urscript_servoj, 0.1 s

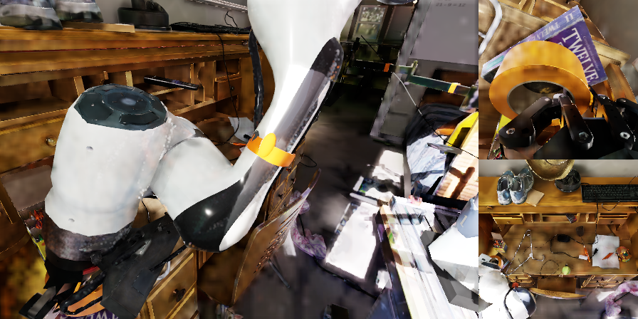R joints 12 45 14 -100 -51 164 58, 663 332 72, 42 8 -91, -14 99 2, 24. Camera 369 458 445, 25 -84 -48, -94 -32 7
servoj([0.2044, 0.7870, 0.2439, -1.7534, -0.8960, 2.8693, 1.0205])
rq_move(181)

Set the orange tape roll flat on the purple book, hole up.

servoj([0.2226, 0.7972, 0.2165, -1.7458, -0.9086, 2.8730, 1.0488])
rq_move(255)
